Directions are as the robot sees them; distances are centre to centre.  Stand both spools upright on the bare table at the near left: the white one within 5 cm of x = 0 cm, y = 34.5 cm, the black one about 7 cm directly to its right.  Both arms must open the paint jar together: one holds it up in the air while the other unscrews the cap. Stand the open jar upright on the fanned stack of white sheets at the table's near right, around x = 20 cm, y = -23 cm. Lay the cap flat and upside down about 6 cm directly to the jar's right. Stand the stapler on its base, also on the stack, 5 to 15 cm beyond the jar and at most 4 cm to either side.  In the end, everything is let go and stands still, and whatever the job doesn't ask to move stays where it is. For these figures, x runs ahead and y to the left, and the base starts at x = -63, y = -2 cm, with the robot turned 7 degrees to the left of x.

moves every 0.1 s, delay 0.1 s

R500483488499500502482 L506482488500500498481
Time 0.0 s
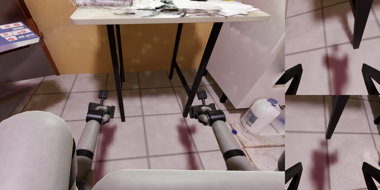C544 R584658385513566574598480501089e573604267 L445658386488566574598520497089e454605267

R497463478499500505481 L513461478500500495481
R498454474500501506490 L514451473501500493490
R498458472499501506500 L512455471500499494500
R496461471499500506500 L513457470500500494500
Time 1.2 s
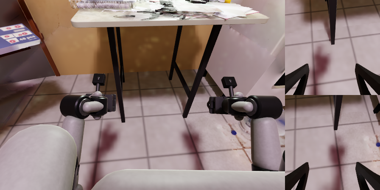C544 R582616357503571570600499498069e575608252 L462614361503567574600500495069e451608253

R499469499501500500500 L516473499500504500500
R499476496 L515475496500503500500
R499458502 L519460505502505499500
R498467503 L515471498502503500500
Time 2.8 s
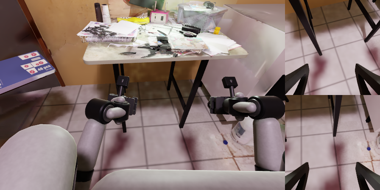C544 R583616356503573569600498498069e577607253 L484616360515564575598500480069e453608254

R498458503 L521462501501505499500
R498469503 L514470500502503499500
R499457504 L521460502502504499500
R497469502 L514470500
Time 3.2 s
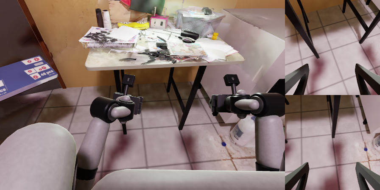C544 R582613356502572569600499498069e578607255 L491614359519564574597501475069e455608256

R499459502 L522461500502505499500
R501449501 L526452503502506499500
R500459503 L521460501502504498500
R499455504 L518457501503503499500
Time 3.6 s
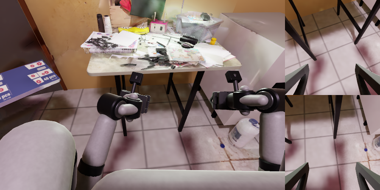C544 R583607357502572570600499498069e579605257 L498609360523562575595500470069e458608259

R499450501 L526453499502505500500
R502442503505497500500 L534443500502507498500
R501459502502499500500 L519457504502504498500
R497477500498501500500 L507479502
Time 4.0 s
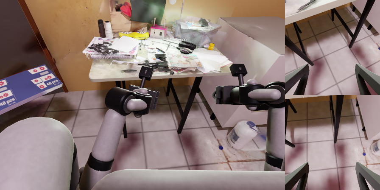C544 R584601357501570572600499499069e581604259 L507602360528560575593500465069e462608262

R497469500500500500500 L518480505500503500500
R498473500499501500500 L517483502500504501500e510470497
R499462501502500500500 L525466508502505499500e518469505
R498468501500501500500 L517473506501503498500
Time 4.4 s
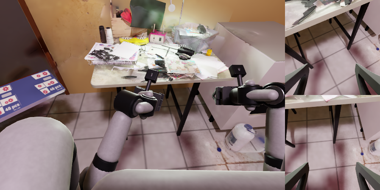C544 R583603357502571570600498498069e581604259 L513609362530561574592501461069e464608263

R498467501 L526475509501504498500
R498462501 L525477514501503499500
R498458501502498501500 L533474515501505499500e520466512
R498469500499500501500 L521475511502503499500e516468503
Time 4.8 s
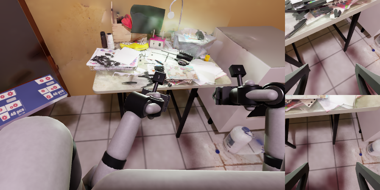C544 R583603357501571571600500499069e581604259 L521613366533561573591502458069e467608264

R499481501 L511484503
R498476501 L515485506500503499500
R498468501502499501500 L526483512500504499500
R498473501500500500500 L522482510501503499500e515472505
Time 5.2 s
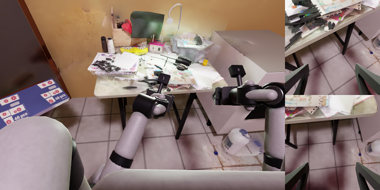C544 R583603357502571570600499498069e581604259 L527620368535561571590501455069e472608266

R498473501 L521474511502503498500e516471504
R498476501 L517483506500503498500
R499476501 L519484507500503498500
R498477500 L519483509501503499500
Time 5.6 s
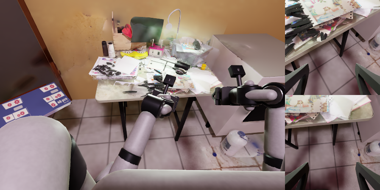C544 R583604357502571570600499498069e581604259 L532622372537559572589501454069e476606268

R499477500 L519484508501503499500
R499479501 L516480507502503498500
R499484501 L514484506
R499487501 L512488504e510486503
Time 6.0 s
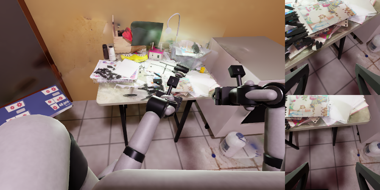C544 R583604357502571570600499498069e581604259 L537626375539559571587501451069e478606269

R499489501 L511488504e510490503
R499488500 L511488503500502499500
R499489500 L511491503
R498488501 L511491503501502499500
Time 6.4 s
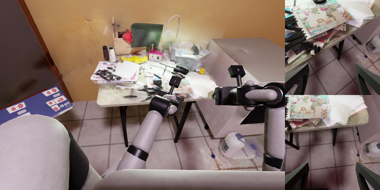C544 R583604357502571570600499498069e581604259 L540628376539560570587501451069e480606270

R499492501 L509489504502502498500
R499494501 L506492501
R499497501 L504493501
R499498501 L504494501
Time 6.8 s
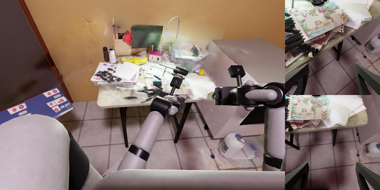C544 R583604357502571570600499498069e581604259 L541628376540558571587501450069e481606271

R499498501 L504494501
R499498500 L504494501
R499498500 L503495501
R499498500 L503496500
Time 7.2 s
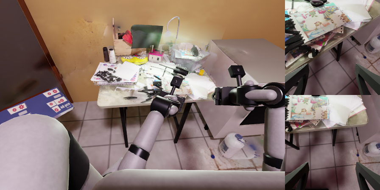C544 R583604357502571570600498498069e581604259 L541627377541558571586500450069e481605271

R499498500 L502498500
R499498500 L502498499
R500498500
hold
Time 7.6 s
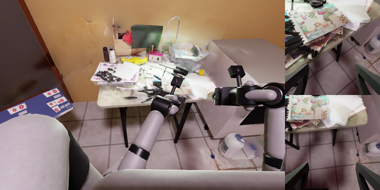C544 R583604357502571570600498498069e581604259 L542627377541558571586500449069e481605271

R499498500
hold
B505500502
B510501505
B514501506
B518502508
B518502508
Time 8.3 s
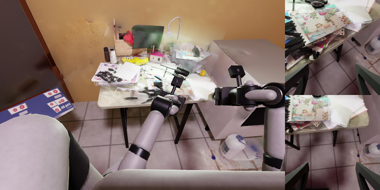C544 R583604357502571570600499498069e580604259 L542627377541558571586500449069e481605271

B519502509
B519503509
B519503509
B519503509
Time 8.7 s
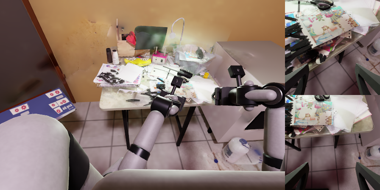C544 R583604357502571570600499498069e581604259 L542627377541558571586500449069e481605271

B519502508
B519502508
B519502508
B519503509
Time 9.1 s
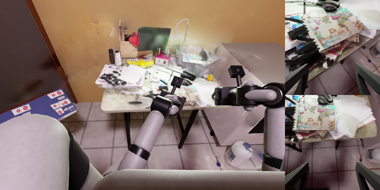C544 R583604357502571570600499498069e580604259 L542627377541558571586500449069e481605271

B519503509
B519503509
B519503509
B519502508
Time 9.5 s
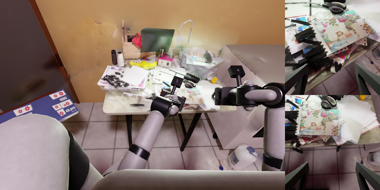C544 R583604357502571570600499498069e581604259 L542627377541558571586500449069e481605271

B519502508
B519502508
B519503509
B519503509
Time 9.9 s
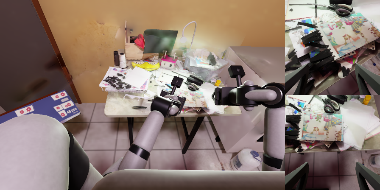C544 R583604357502571570600499498069e580604259 L542627377541558571586500449069e481605271

B519503509
B519503508
B519502508
B519502508
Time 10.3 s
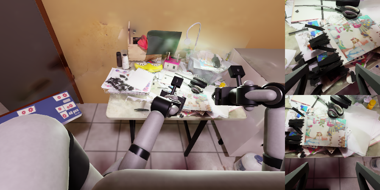C544 R583604357502571570600499498069e581604259 L542627377541558571586500449069e481605271

B519502509
B519503509
B519503509
B519503509
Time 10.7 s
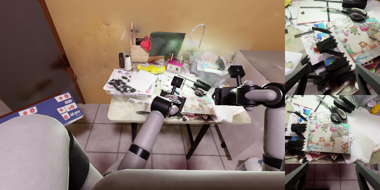C544 R583604357502571570600499498069e581604259 L542627377541558571586500449069e481605271

B519502508
B519502508
B519502508
B519502509
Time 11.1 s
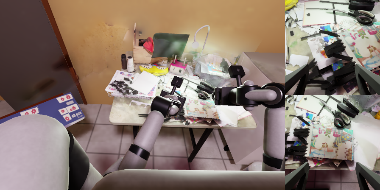C544 R583604357502571570600499498069e580604259 L542627377541558571586500449069e481605271

B519503509
B519503509
B519503508
B519502508
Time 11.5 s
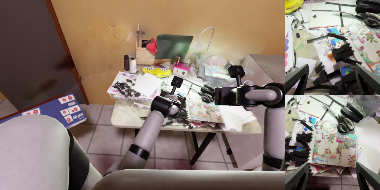C544 R583604357502571570600499498069e581604259 L542627377541558571586500449069e481605271

B519502508
B519502509
B519503509
B519503509
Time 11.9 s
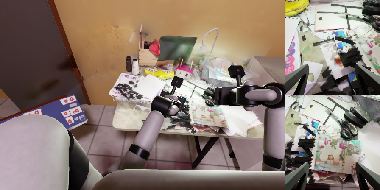C544 R583604357502571570600499498069e581604259 L542627377541558571586500449069e481605271

B520503508
B520502508
B520502508
B519502509
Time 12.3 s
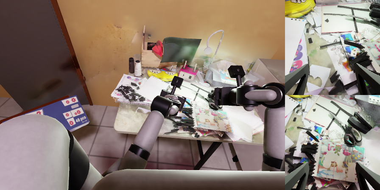C544 R583604357502571570600499498069e580604259 L542627377541558571586500449069e481605271

B519502509
B519503509
B519503509
B519503508
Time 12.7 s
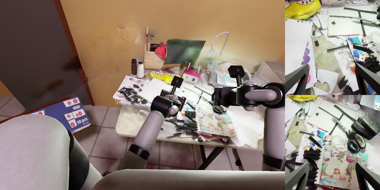C544 R583604357502571570600499498069e581604259 L542627377541558571586500449069e481605271

B519502508
B519502508
B519502509
B519502509
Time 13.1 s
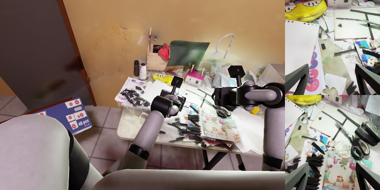C544 R583604357502571570600499498069e580604259 L542627377541558571586500449069e481605271

B519502509
B519503509
B519503508
B519503508
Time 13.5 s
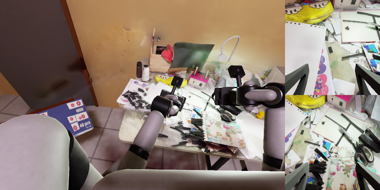C544 R583604357502571570600499498069e581604259 L542627377541558571586500449069e481605271

B519502508
B519502509
B519502509
B520502509
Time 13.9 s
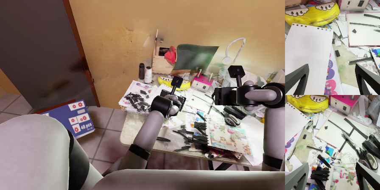C544 R583604357502571570600499498069e581604259 L542627377541558571586500449069e481605271

B520502508
B520502508
B519502508
B519503509
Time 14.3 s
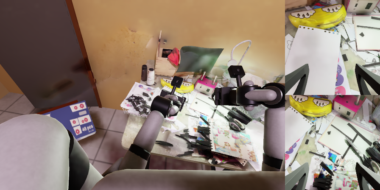C544 R583604357502571570600499498069e580604259 L542627377541558571586500449069e481605271

B519503509
B519503509
B519502509
B519502508
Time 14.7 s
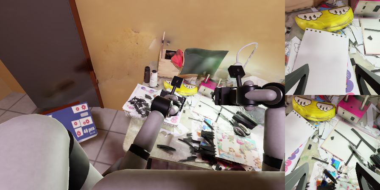C544 R583604357502571570600499498069e581604259 L542627377541558571586500449069e481605271

B519502508
B519502508
B519502509
B519502509
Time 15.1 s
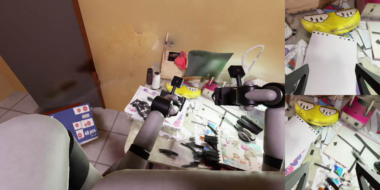C544 R583604357502571570600499498069e580604259 L542627377541558571586500449069e481605271

B519502509
B520503508
B520503508
B520503509
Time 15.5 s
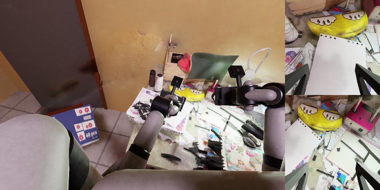C544 R583604357502571570600499498069e581604259 L542627377541558571586500449069e481605271

B519502509
B519502509
B519502508
B519502508
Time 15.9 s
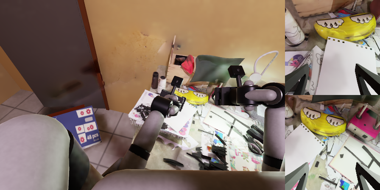C544 R583604357502571570600499498069e580604259 L542627377541558571586500449069e481605271

B519502508
B519502509
B519502509
B519502509
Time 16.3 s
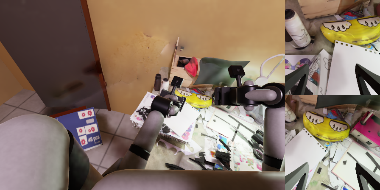C544 R583604357502571570600499498069e581604259 L542627377541558571586500449069e481605271

B520502508
B520502508
B520502508
B519503509
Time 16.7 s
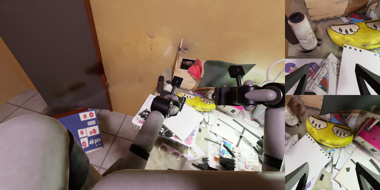C544 R583604357502571570600499498069e580604259 L542627377541558571586500449069e481605271

B519503509
B519502509
B519502509
B519502508
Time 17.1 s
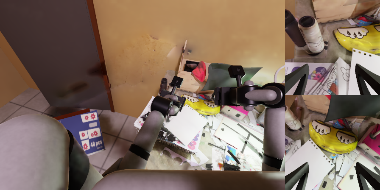C544 R583604357502571570600499498069e580604259 L542627377541558571586500449069e481605271

B519502508
B519502508
B519502509
B520502509
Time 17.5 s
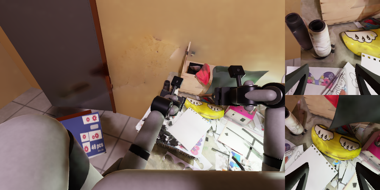C544 R583604357502571570600499498069e580604259 L542627377541558571586500449069e481605271

B520502509
B520502508
B514502506
B509501503
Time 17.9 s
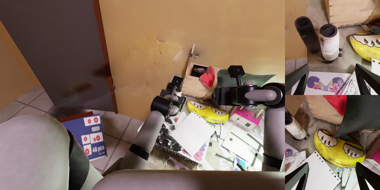C544 R583604357502571570600499498069e581604258 L542627377541558571586500449069e481605270

hold
hold
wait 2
L506503508500493501491
L512507516500486501491
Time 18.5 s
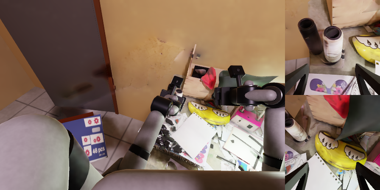C544 R583604357502571570600499498069e581604259 L542627378538558572588501452065e485604272

L517509519499482499495
L517509519499482499500e552482504
L514512524500482499500e549476511
L514515526500482498500
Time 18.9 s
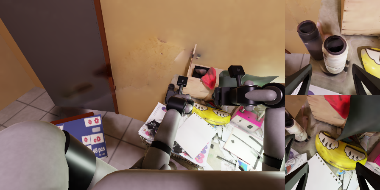C544 R583604357502571570600499498069e581604259 L549634387517558580598501479060e501598276

L509511520499490499500
L507502515
L502494512
L502498505
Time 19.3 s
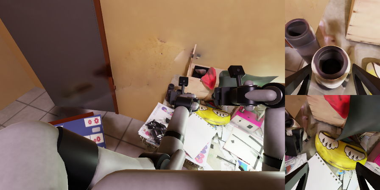C544 R583604357502571570600499498069e580604259 L551636393512558580599501485060e507592281

L501500501501500500460
L500502500500500500460
L500500500500500500460
L500500500500501501460
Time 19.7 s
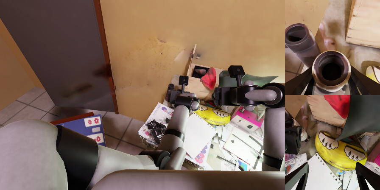C544 R583604357502571570600499498069e580604259 L551637393512558581599500485044e508592282

L500500500500501501460
L500501499500500500460
L500486496500503500490
L499471492500505500490
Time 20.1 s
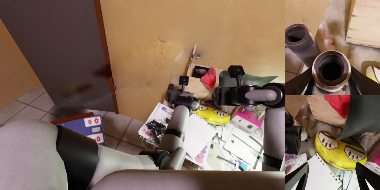C544 R583604357502571570600499498069e580604259 L551636392513559580599501483044e507592280

L498462493501506500490e499507486
L495467488500508500490e496510484
L493471480499509500490
L492476480500508500490
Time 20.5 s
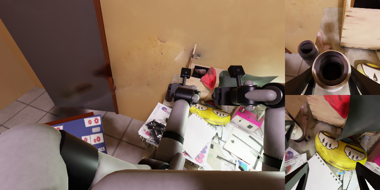C544 R583604357502571570600499498069e580604259 L550621388522558578596500472044e505596275

R489504509502500500500 L489483478500509500490
R478509518503499501500 L487488475500511500490
R484507512e491501504 L492494483500507500490e479510492
R488507512501500500500 L491493483501507501490
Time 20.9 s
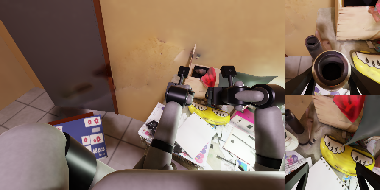C544 R577607361502570572600498499069e578605260 L545617379532559574592500460044e496602271

R489504510 L495491488501506500490
R482507514502499501500 L488493484501508500490
R482508519503501500500 L484498476500511500490
R473512521503499501500e481502508 L477499471500512501490
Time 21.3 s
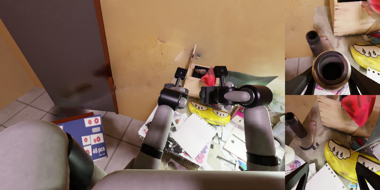C544 R570611366500568574600499500069e575606261 L541615373540558572587500452044e486605268

R475510522503499500500e480502509 L478501470500513501490
R471511522503498502500 L477500471500513501490
R471510523503498501500 L475500471500513501490
R473510522503499500500 L476500471500513501490
